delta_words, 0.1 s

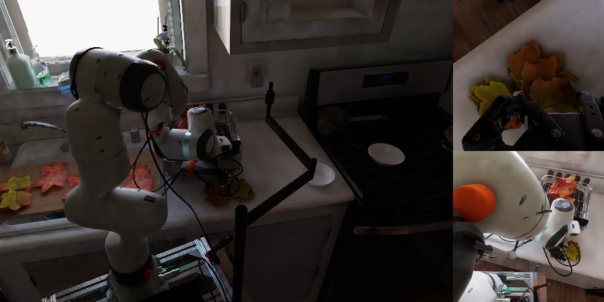R -39 897 924, 13 99 -2, -93 13 35, 56. Camera 936, 0 61 79, 100 -1 0

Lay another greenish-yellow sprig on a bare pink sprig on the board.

R left 8 up 53 near 11 tipnear 1 ccw 2 close 11
